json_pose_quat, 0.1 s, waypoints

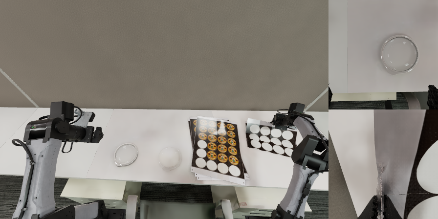R 561 -642 84, 54 -10 -83, -81 19 -55, 8. L 275 440 324, 48 -1 -88, -3 -100 0, 94. Camera -55 75 856, 69 5 -73, 4 -100 -2
{"right": {"position": [0.561, -0.642, 0.084], "rotation": [0.188, -0.599, 0.747, -0.220], "gripper": 0.008}, "left": {"position": [0.275, 0.440, 0.324], "rotation": [0.002, 0.969, -0.015, 0.247], "gripper": 0.094}}

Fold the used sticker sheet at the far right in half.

{"right": {"position": [0.579, -0.642, 0.092], "rotation": [0.203, -0.591, 0.741, -0.248], "gripper": 0.000}}
